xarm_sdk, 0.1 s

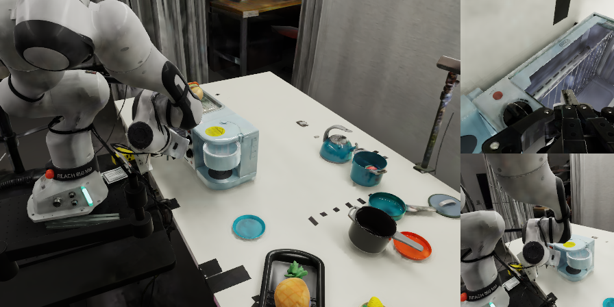R 320 103 133, 45 69 -57, -11 67 73, 0. Camera 54 -949 805, 34 76 -56, 91 -41 0
arm.set_servo_cartesian([320.0, 102.9, 132.9, 127.7, 21.9, 163.3])
arm.set_gripper_position(0)

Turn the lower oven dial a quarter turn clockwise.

arm.set_servo_cartesian([328.1, 95.6, 115.0, 129.6, 23.0, 163.0])
arm.set_gripper_position(4)
